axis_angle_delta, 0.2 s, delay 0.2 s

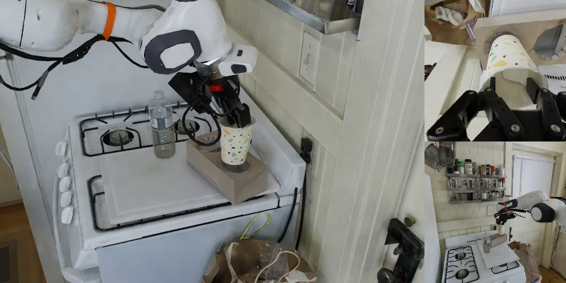R 797 -182 228, 34 -5 -94, 15 99 1, 49. Camera 202 -880 779, 50 67 -55, 81 -59 1

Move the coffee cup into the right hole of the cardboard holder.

position: 0.4 -0.7 0.3; rotation: -0.43 -0.90 0.10 0.2; gripper: 5.0
